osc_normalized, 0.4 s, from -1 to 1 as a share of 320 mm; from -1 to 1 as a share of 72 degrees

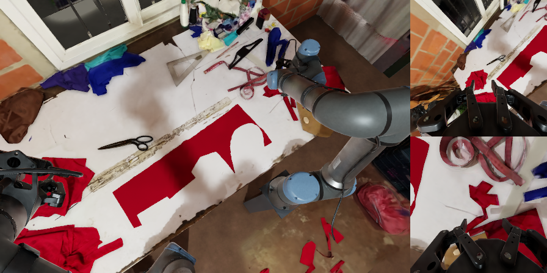R 407 -679 59, 0 0 -100, 54 -84 0, 87. L 373 275 622, 59 1 -81, -60 -66 -45, 45. Camera 102 30 1112, 28 -19 -94, -56 -83 0

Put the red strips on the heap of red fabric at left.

[0.005, 0.009, -0.046, 0.000, 0.000, -0.004, -0.47, 0.000, 0.000, 0.000, 0.000, 0.000, 0.000, -0.02]
